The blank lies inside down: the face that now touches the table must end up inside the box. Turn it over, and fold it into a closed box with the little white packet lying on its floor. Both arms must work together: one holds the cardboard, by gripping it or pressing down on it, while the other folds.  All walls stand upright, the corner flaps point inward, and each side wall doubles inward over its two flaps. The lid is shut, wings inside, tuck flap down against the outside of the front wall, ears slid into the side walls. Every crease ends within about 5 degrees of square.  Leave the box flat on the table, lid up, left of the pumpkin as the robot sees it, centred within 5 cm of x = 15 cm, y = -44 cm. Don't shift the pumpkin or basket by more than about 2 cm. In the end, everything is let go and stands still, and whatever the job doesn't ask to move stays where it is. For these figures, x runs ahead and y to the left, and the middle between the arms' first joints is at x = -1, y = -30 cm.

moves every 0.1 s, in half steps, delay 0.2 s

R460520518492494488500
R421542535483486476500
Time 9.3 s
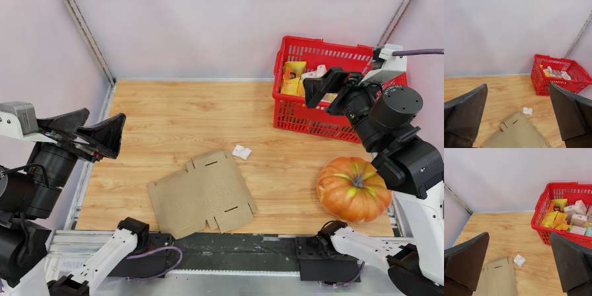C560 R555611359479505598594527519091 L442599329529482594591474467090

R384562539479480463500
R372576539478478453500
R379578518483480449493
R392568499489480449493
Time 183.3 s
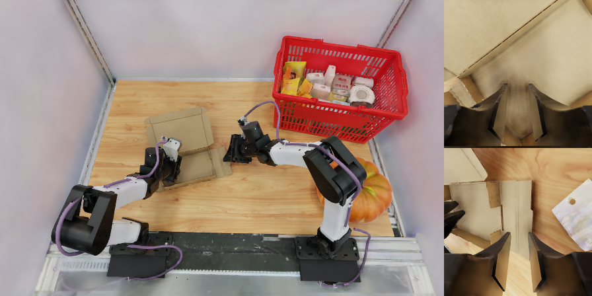C560 R501729371440570539580557519021 L452734363527569567593500463031

R477486499502498499488 L482526472485496507500
R481488500502498499494 L484526472485496507500
R497502499498500494500 L482526472485494505500
R511514496496504487500 L482526472485494505500
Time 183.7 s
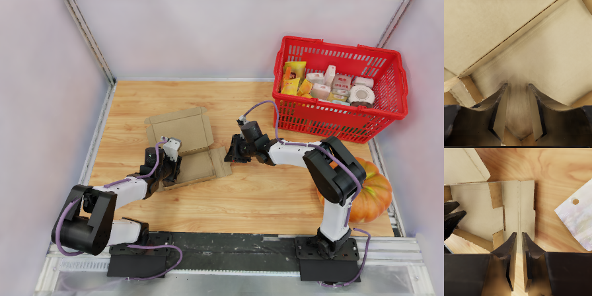C560 R499728371440570539580557520003 L452734363527569567593500463031

R511510496499504477500 L482526472485496507500
R509504497502504470500 L482526472485496507500
R497490497507502464500 L482526472485496507500
R487480494509498459500 L482526472485494507500
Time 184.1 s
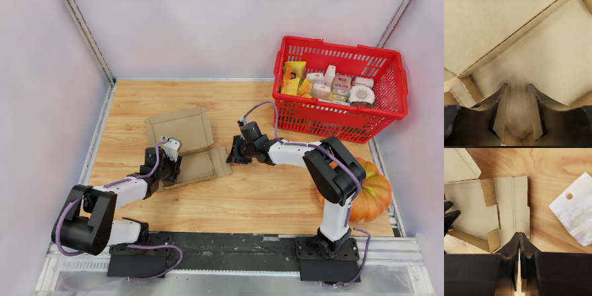C560 R502730370447575539584552516003 L452734363527569567593500463031

R484480491512496454500 L482526472485494505500
R489482491511496452500 L482526472485496505500
R494494489510498448500 L482526472485496507500
R499506485507500445500 L482526472485496507500
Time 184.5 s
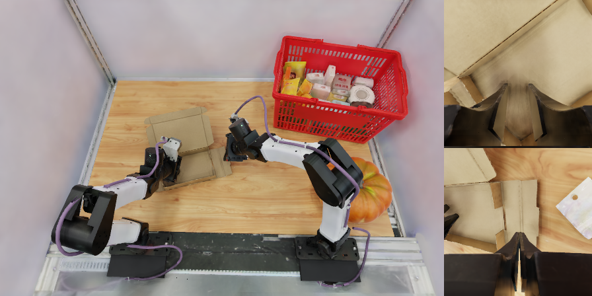C560 R497724370457579544590538520003 L452734363527569567593500463031

R497518484506500443500 L484526472485496505500
R496524482506498443500 L482526472485494505500
R493524485505498447500 L482526472485496505500
R494522487506498454500 L484526472485496507500
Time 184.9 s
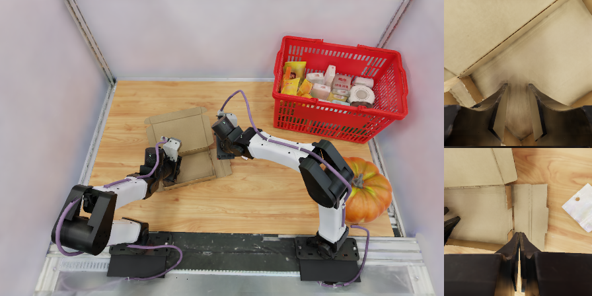C560 R492720370471583548596520522003 L452734363527569567593500463031

R499522490504498461500 L484526472485496507500
R503524491502498470500 L484526472485496505500
R502524493502498474500 L482526472485496505500
R498524494502498480500 L482526472485496507500
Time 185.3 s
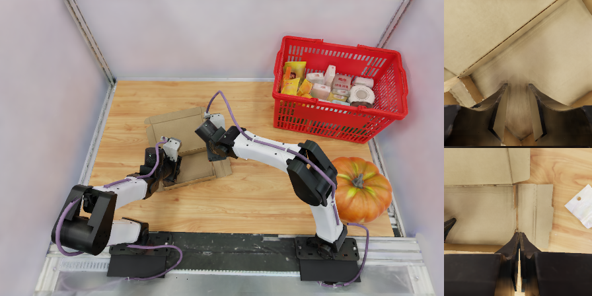C560 R489719369482585550597507523003 L452734363527569567593500463031

R490522495502498482500 L484526472485496507500
R487522494503496484500 L484526472485496505500
R489520493503496484500 L482526472485494505500
R494520494502498487500 L482526472485496507500
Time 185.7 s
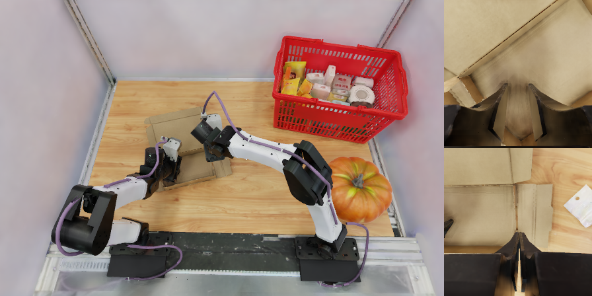C560 R487719369485585551597504523003 L452734363527569567593500463031

R500522494500498487500 L484526472485496507500
R503522495500498487500 L482526472485496507500
R503524495500498487500 L482526472485496507500
R503522495500498487500 L482526472485496505500
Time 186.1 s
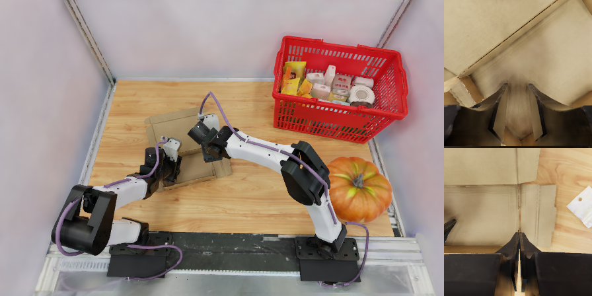C560 R486719369485584551597503524003 L452734363527569567593500463031

R503522495501498489500 L482526472485496505500
R503514495499498492500 L482526472485496505500
L484526472485496505500
L486526471485496505500
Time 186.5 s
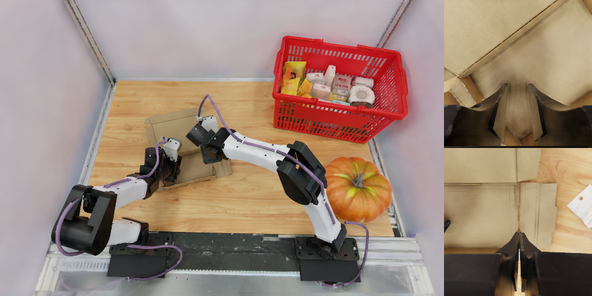C560 R487722368489585551597498524003 L452734363527569567593500463031

R499496504 L486526471485496505500
L484526472485496507500
L484526472485496507500
L482526472485496505500
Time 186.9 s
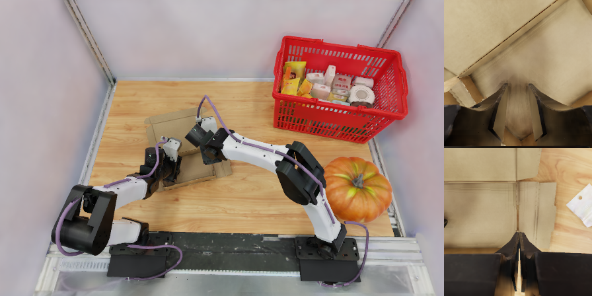C560 R487722368489585551597497525003 L452734363527569567593500463031

L482526472485496507500
L482526472485496507500
L484526472485496505500
L482526472485496505500
R495498504499498511505 L482526472485496505500
R490494508499496522505 L484526472485496507500
R499494509496494531506 L486526471485496505500
R511490507493494536505 L484526472485496505500
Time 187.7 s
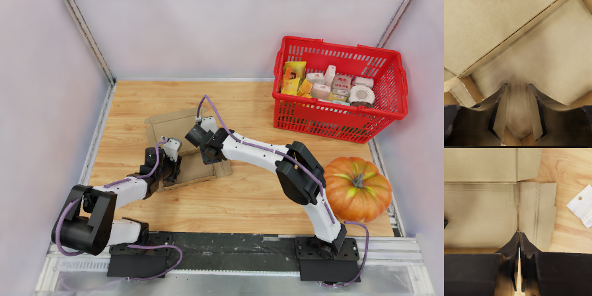C560 R486722368488585551597499525005 L452734363527569567593500463031

R523472511493494542509 L482526472485496507500
R518456517496496550507 L482526472485496507500
R516454516499494553510 L484526472485496505500
R514460516499494553506 L482526472485496505500
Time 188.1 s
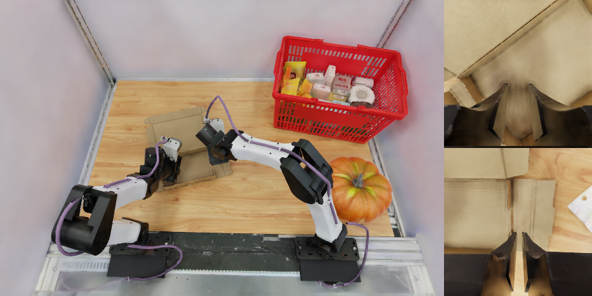C560 R492725369478586546596511525014 L452734363527569567593500463031

R513474513498494549510 L482526472485496507500
R511482513499494547506 L484526472485496507500
R510494509500494542509 L486526471485496505500
R510504505498494539505 L482526472485496505500
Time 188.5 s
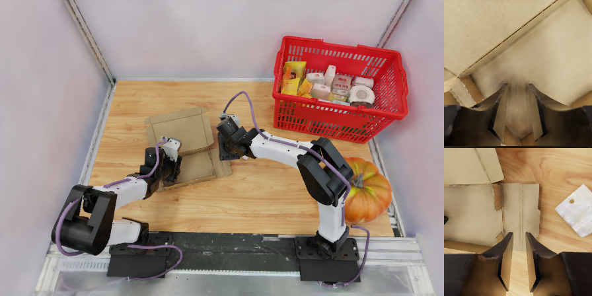C560 R498725372464582544593529522025 L452734363527569567593500463031

R509506503500494532506 L482526472485496507500
R507502502501496527500 L482526472485496507500
R499490503503496522500 L484526472485496505500
R492488501505496520500 L482526472485494505500
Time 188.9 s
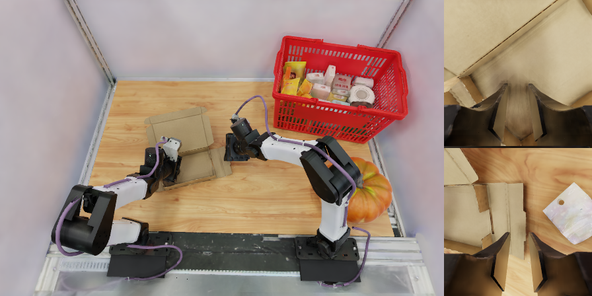C560 R503731373457580542590538520031 L452734363527569567593500463031

R487492500505496515500 L482526472485496505500
R490500495503496514500 L484526472485496505500
R494506494501496510500 L484526472485496507500
R495508491499496511500 L486526471485496507500
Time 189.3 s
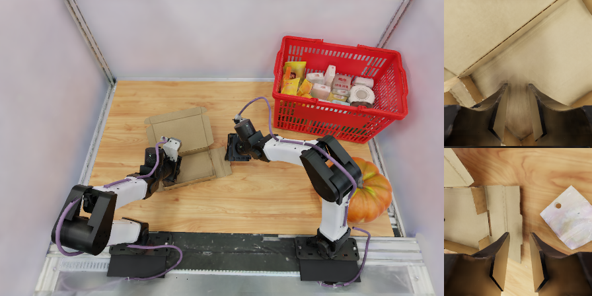C560 R502731374454578543589541521031 L452734363527569567593500463031

R495512491499498509500 L484526472485496505500
R497516491498498507500 L482526472485496505500
R499522490497498505500 L482526472485496507500
R500526487496498506500 L484526472485496507500
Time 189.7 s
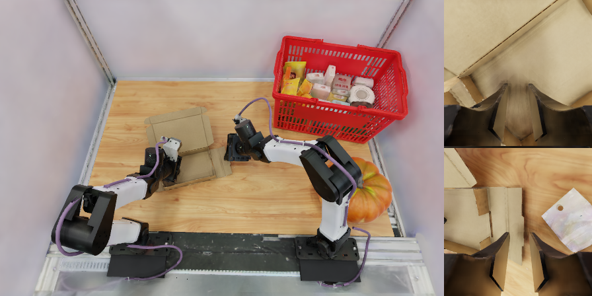C560 R502731374453577544588542522031 L452734363527569567593500463031

R499520485496498506500 L484526472485496505500
R500514487496498506500 L482526472485494505500
R498510488496498506500 L482526472485496505500
R498510488496498506500 L484526472485496507500
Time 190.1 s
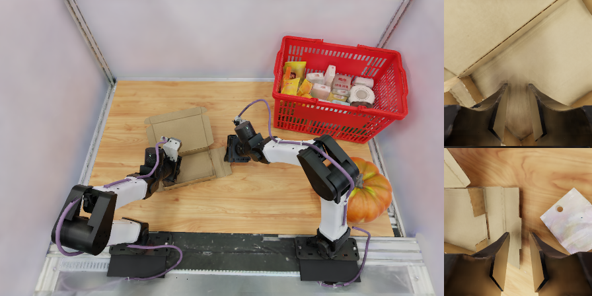C560 R502733374453577543588542522031 L452734363527569567593500463031

R498510488496498506500 L484526472485496507500
R498510488496498506500 L484526472485496507500
R500510487497498505500 L482526472485494507500
R502510489 L482526472485496507500
R505510490 L482526472485496507500
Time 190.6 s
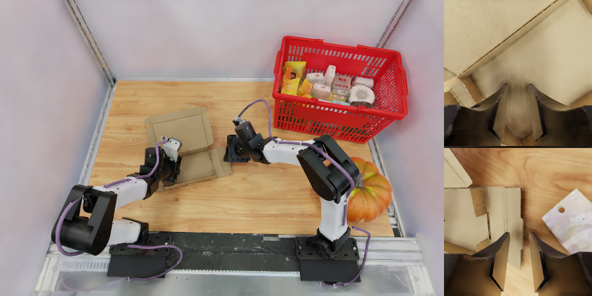C560 R501733374451575543587544523031 L452734363527569567593500463031

R509510489495500497500 L482526472485494507500
R509512489494500496500 L482526472485494505500
R509512489494500496500 L482526472485496507500
R509510489494500496500 L482526472485496507500
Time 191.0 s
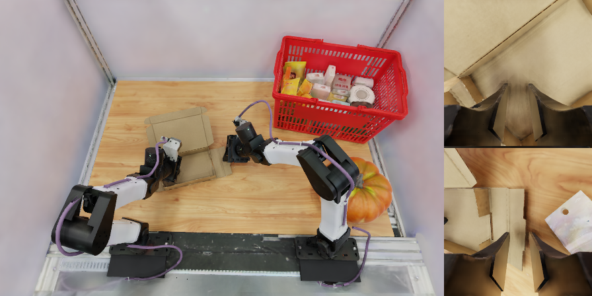C560 R501733374449574544586546524031 L452734363527569567593500463031

R504510486494502496500 L482526472485496507500
R497508486494502496500 L482526472485494505500
R493508485494500496500 L482526472485494505500
R489506487494500496500 L482526472485496507500
R490508484494498494500 L482526472485496507500
R494510483493498492500 L482526472485496507500
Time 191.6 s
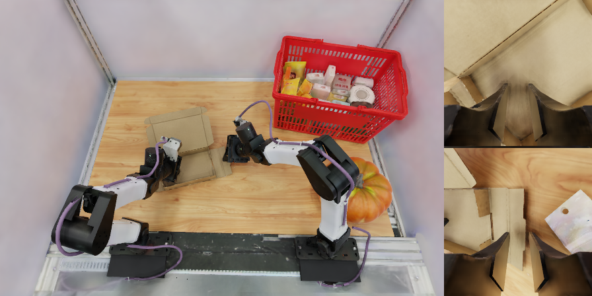C560 R501733374449574544586546522031 L452734363527569567593500463031

R490502482494498494500 L482526472485496505500
R486492484494498496500 L482526472485494505500
R484484484495498497500 L482526472485496505500
R483476487496498501500 L484526472485496507500
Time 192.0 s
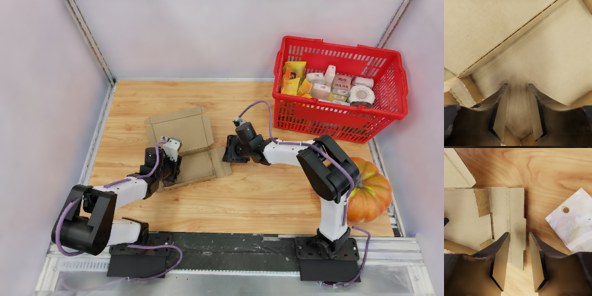C560 R500733373449575543586546521031 L452734363527569567593500463031

R482472489 L484526472485496507500
R478466492499498504500 L484526472485496505500
R479466494 L482526472485496505500
R480466498 L482526472485496507500
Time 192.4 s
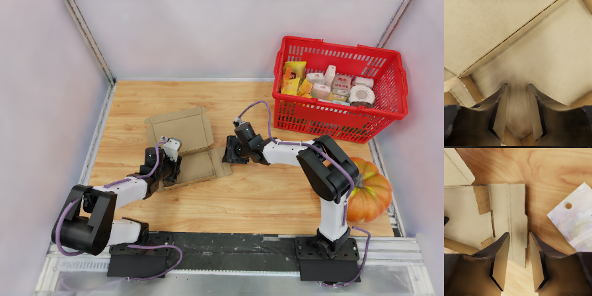C560 R500733372450576541586546519031 L452734363527569567593500463031

R479466501504496505500 L484526472485496505500
R479466501506496504500 L484526472485496505500
R480466503506496504500 L482526472485496507500
R480466503506496504500 L484526472485496507500
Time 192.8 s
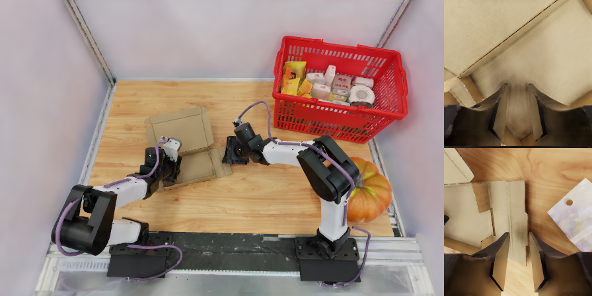C560 R500733371450577541587546519031 L452734363527569567593500463031

R480466505506496504500 L484526472485496505500
R482466510506498506500 L482526472485496505500
R484466516509500508500 L482526472485496507500
R483468518510500509500 L484526472485496507500
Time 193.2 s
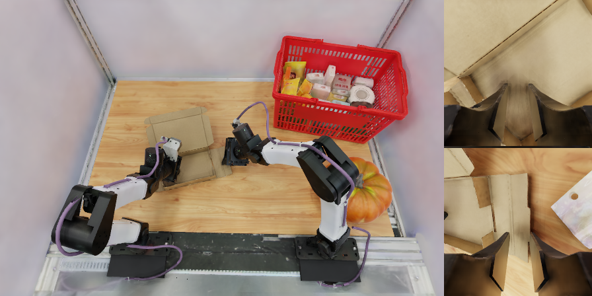C560 R500733369451579538587545519031 L452734363527569567593500463031

R485472518509500508500 L484526472485496505500
R486480515508500506500 L482526472485496505500
R489488512506500504500 L482526472485496507500
R494496508 L484526472485496507500
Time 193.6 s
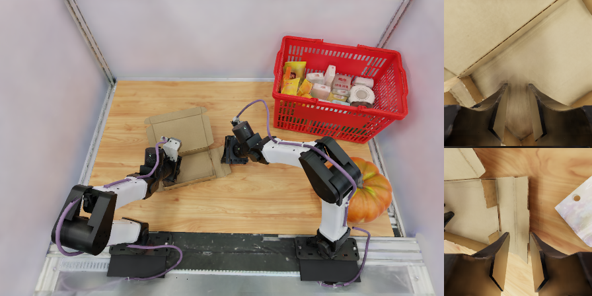C560 R498730370449577540586547520031 L452734363527569567593500463031

R497500505 L484526472485496505500
L482526472485496505500
L482526472485496507500
R502504499 L484526472485496507500
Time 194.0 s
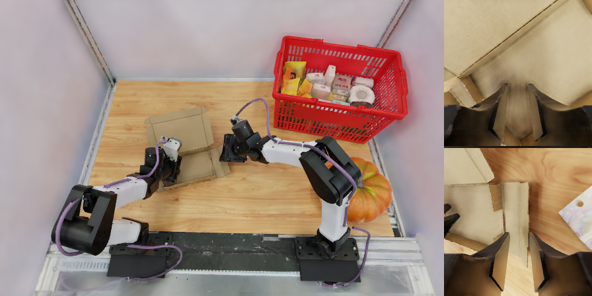C560 R497729371448575541585547521031 L452734363527569567593500463031

R502504499 L484526472485496505500
R504504499 L482526472485496505500
R504504499 L482526472485496507500
R504504499 L484526472485496507500
R504504499 L484526472485496505500
R504504499 L482526472485496505500
R508500493502504487500 L482526472485496507500
R513496489504508475500 L484526472485496507500
R501484485506508468500 L484526472485496505500
R491472486508506468500 L482526472485496505500
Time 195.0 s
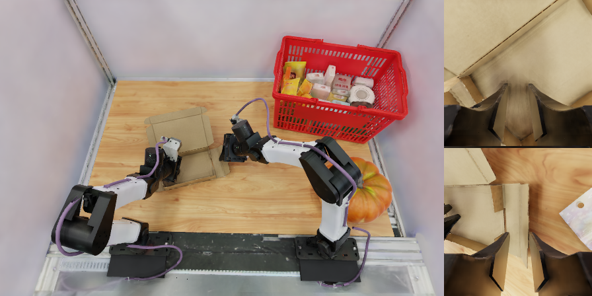C560 R497729371450576542587545521031 L452734363527569567593500463031

R482468489509504470500 L482526472485496507500
R480474490508504468500 L484526472485496507500
R482488489506506468500 L484526472485496505500
R481504487502506468500 L482526472485496505500
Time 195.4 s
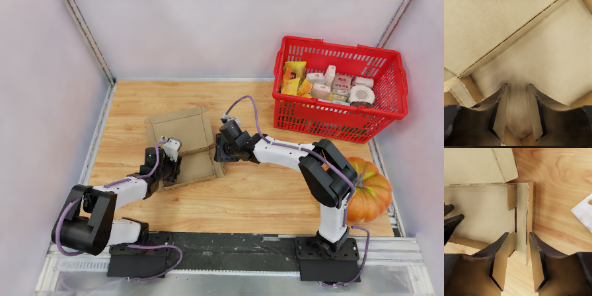C560 R491721370457577547590535524031 L452734363527569567593500463031

R485528486498506469500 L482526472485496505500
R486542484496506470500 L484526472485496507500
R485544486498506475500 L486526471485496505500
R482540489497506480500 L484526472485496505500
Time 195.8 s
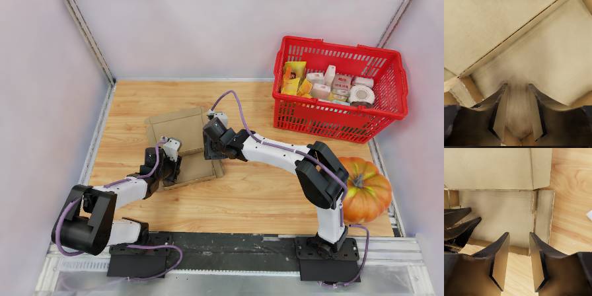C560 R482717369462578550592528526031 L452734363527569567593500463031

R489536493499506484500 L482526472485496507500
R497540497497506486500 L482526472485496507500
R503546497497506486500 L484526472485496505500
R508546497497506486500 L482526472485496505500
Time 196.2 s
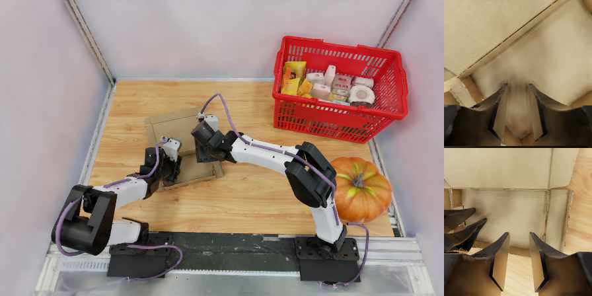C560 R477718367464578550593526527031 L452734363527569567593500463031

R509548497498504488500 L482526472485496507500
R511546496498504488500 L484526472485496507500
R510546499498504488500 L486526471485496505500
R512548498498504488500 L482526472485496505500
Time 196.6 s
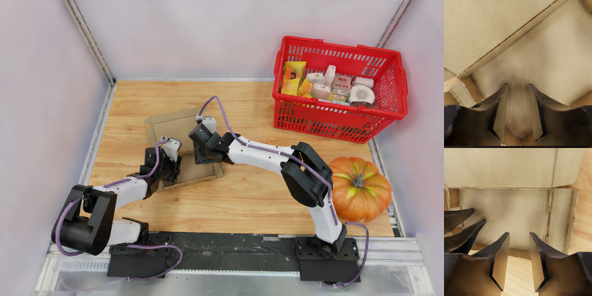C560 R476720367465579550593525526031 L452734363527569567593500463031

R514552497498504488500 L482526472485496507500
R516550497498504488500 L482526472485496507500
R518548496498504488500 L486526471485496505500
R520548495496504489500 L482526472485496505500
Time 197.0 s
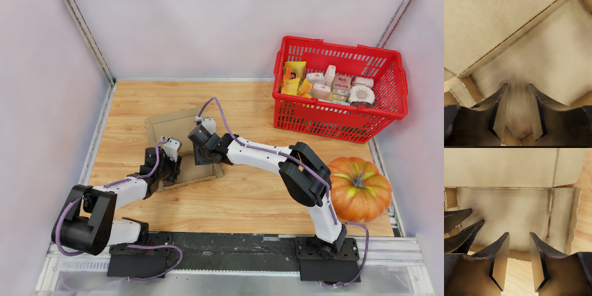C560 R476721367465579550593524526031 L452734363527569567593500463031

R521550495496504487500 L482526472485496505500
R521550493496504487500 L482526472485496507500
R521550493496504487500 L486526471485496507500
R521548495496504487500 L486526471485496505500
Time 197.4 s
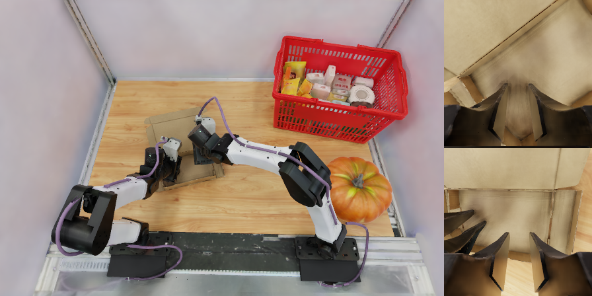C560 R475721367465579550593525526031 L452734363527569567593500463031

R521544493496504487500 L482526472485496505500
R517530494497502491500 L482526472485496507500
R511512496 L482526472485496507500
R506500498 L484526472485496505500
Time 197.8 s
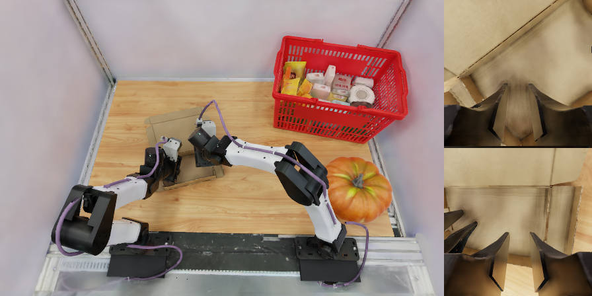C560 R477727367469581549595521525031 L452734363527569567593500463031

R502496499 L482526472485496505500
R502496499 L482526472485496505500
R501496497 L484526472485496507500
R499496498 L486526471485496507500
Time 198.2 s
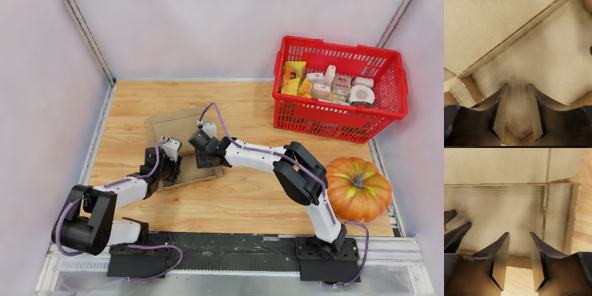C560 R478728367470582549595520524031 L452734363527569567593500463031

R499496498 L486526471485496505500
R500496500 L482526472485496505500
R500494500 L482526472485496507500
R498494501 L482526472485496507500
R498494501 L484526472485496505500
R498494501 L482526472485496505500
R506490500501500497500 L482526472485496505500
R513486500501500491500 L484526472485496505500
R516476503503500491495 L486526471485496505500
R515464508505498490495 L486526471485496505500
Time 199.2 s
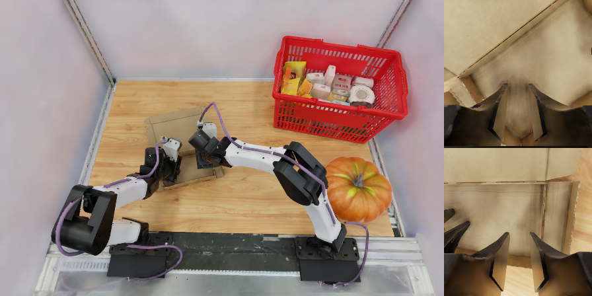C560 R479728366472583549595518524031 L452734363527569567593500463031

R516452516508498493494 L484526472485496507500
R518442523511496494500 L484526472485496507500
R530444526511498494500 L482526472485496505500
R538448531511498494500 L482526472485496505500
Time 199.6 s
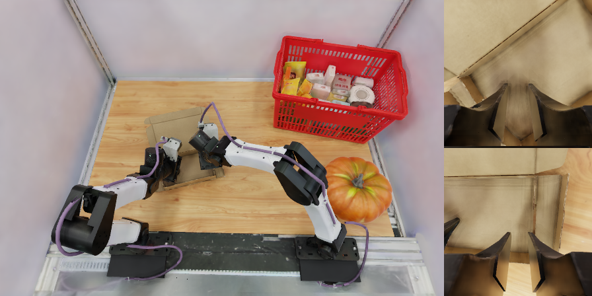C560 R482728365477585548596512524025 L452734363527569567593500463031

R543454532511498496500 L482526472485496507500
R551464538511500494500 L486526471485496505500
R554484535511502494495 L484526472485496505500
R548498530509502495495 L482526472485496505500
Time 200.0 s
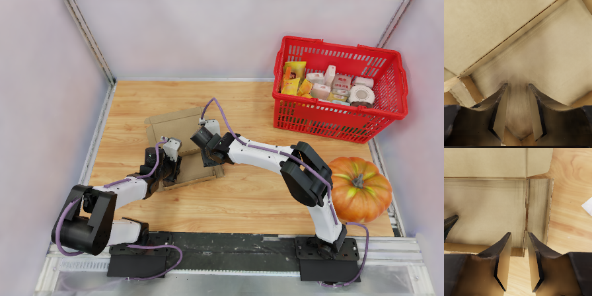C560 R486723367478584550596509526025 L452734363527569567593500463031

R533512523507502496495 L482526472485496507500
R518512521508500499500 L484526472485496507500
R507508521507500502500 L486526471485496505500
R504504518507500502500 L482526472485496505500
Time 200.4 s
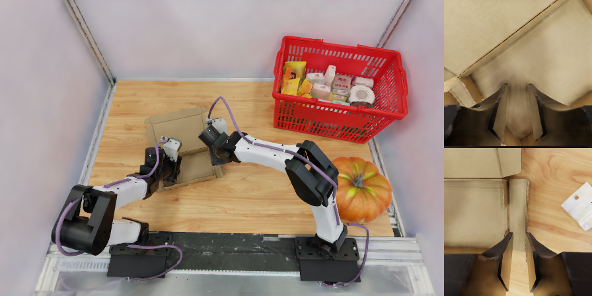C560 R492725369482584551597505525020 L452734363527569567593500463031

R504504518 L482526472485496507500
R505508515 L482526472485496507500
R509514514502500499500 L484526472485496505500
R511516513 L482526472485496505500
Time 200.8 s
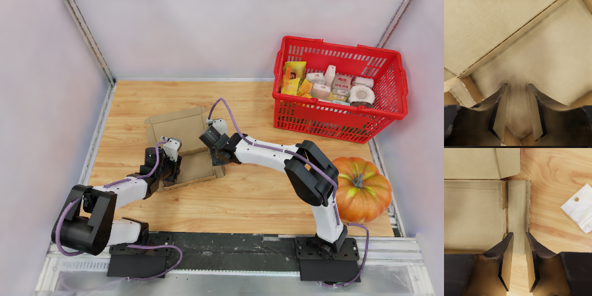C560 R492726369481583552596505526020 L452734363527569567593500463031

R511516513 L482526472485496505500
R510516511501502497494 L484526472485496507500
R508512512501502497494 L486526471485496505500
R507508515502502499490 L486526471485496505500
